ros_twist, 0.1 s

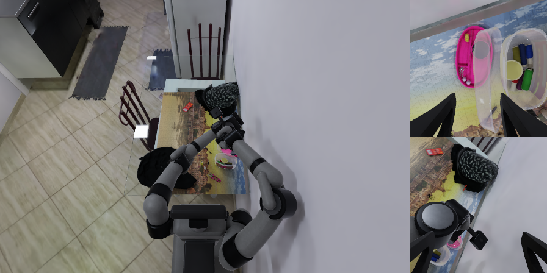R 454 -112 484, 80 0 -60, 37 -79 49, 89. L 531 -157 165, -7 -27 -96, -97 26 -1, 46. Camera -142 -22 1352, 51 1 -86, 2 -100 0

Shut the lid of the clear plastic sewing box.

right_twist: {linear: {x: 0.000, y: 0.000, z: 0.000}, angular: {x: 0.00, y: 0.00, z: 0.00}}
right_gripper: {position: 0.089}
left_twist: {linear: {x: -0.014, y: -0.013, z: -0.057}, angular: {x: -0.01, y: 0.25, z: 0.21}}
left_gripper: {position: 0.046}
